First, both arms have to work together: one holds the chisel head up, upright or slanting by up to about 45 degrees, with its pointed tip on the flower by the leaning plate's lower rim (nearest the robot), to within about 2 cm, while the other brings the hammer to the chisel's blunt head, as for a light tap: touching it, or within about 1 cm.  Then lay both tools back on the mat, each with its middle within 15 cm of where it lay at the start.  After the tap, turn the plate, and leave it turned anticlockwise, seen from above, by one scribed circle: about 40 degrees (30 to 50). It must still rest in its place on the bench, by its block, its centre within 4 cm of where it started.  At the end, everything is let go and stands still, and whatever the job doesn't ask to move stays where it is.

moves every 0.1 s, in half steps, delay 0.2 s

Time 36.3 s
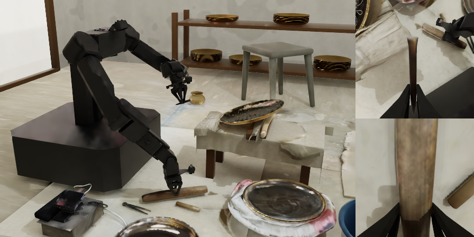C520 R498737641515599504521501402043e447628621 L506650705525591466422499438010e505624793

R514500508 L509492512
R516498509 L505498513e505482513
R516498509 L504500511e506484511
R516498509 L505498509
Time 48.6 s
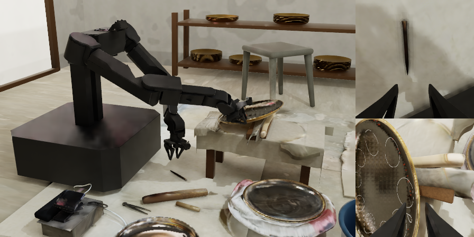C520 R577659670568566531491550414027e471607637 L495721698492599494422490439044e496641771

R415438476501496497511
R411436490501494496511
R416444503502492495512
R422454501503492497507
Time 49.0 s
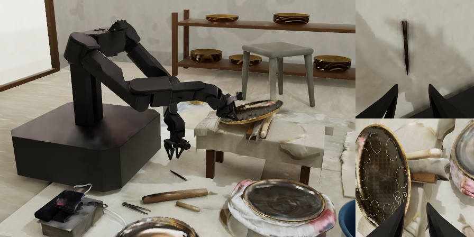C520 R564650662568567529488549414034e460607622 L495721698492599494422490439044e496641771

R445470497501496497506
R464478496
R483490500
R492496501
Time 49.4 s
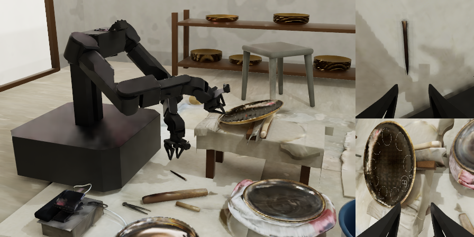C520 R552642661569566531491550414044e451607612 L495721698492599494422490439044e496641771

R498502494
R497502492
R497502492
R497502492
R498502494
hold
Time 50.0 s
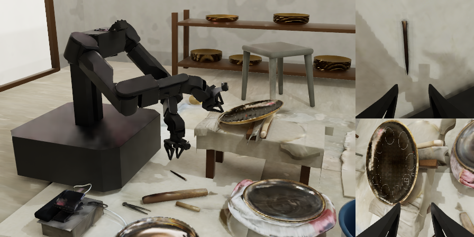C520 R550641662569565532492550414044e450607611 L495721698492599494422490439044e496641771

hold
hold
hold
hold
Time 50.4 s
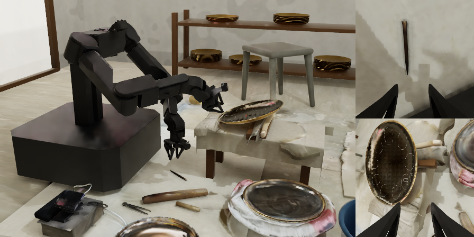C520 R550641662569565532492550414044e449607611 L495721698492599494422490439044e496641771

hold
hold
hold
hold
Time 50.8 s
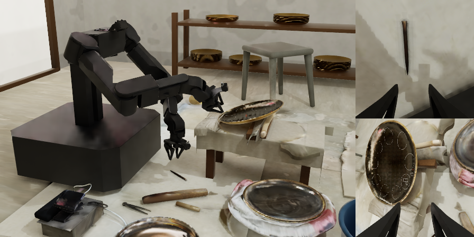C520 R550641662569565532492550414044e449607611 L495721698492599494422490439044e496641771

hold
hold
hold
hold
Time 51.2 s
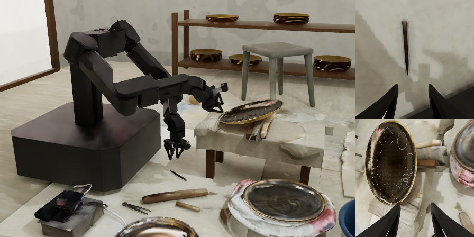C520 R550641662569565532492550414044e449607611 L495721698492599494422490439044e496641771

done
